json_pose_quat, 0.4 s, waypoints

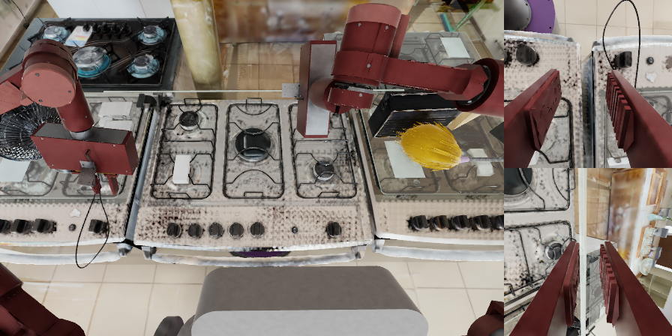R 539 -82 321, 73 1 -69, 69 0 73, 13. L 341 373 221, -31 15 -94, 5 99 14, 31. Camera 113 37 756, 46 0 -89, -1 -100 0
{"right": {"position": [0.539, -0.082, 0.321], "rotation": [0.278, 0.650, 0.649, 0.283], "gripper": 0.013}, "left": {"position": [0.341, 0.373, 0.221], "rotation": [0.156, -0.012, -0.985, -0.072], "gripper": 0.031}}

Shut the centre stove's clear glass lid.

{"right": {"position": [0.471, -0.083, 0.260], "rotation": [0.268, 0.653, 0.655, 0.270], "gripper": 0.016}}
